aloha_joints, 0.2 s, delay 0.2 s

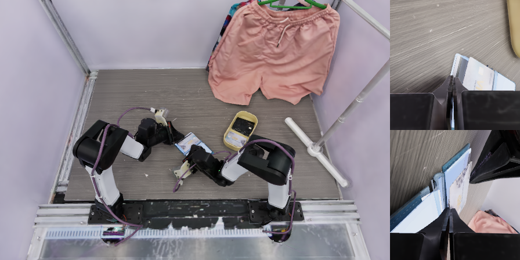R joints 61 108 32 43 17 -80, 269 9 21, 65 56 -52, 39 34 85, 3. L joints -24 107 31 50 23 -29, 332 60 23, 59 -71 -40, -42 -68 59, 0. Camera -175 -11 949, 50 1 -87, -1 -100 -2
[-0.426, 1.872, 0.544, 0.879, 0.404, -0.501, 0.00, 1.060, 1.878, 0.556, 0.744, 0.305, -1.391, 0.03]

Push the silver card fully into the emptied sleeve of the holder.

[-0.428, 1.883, 0.535, 0.850, 0.397, -0.492, 0.00, 1.087, 1.816, 0.483, 0.738, 0.324, -1.374, 0.00]
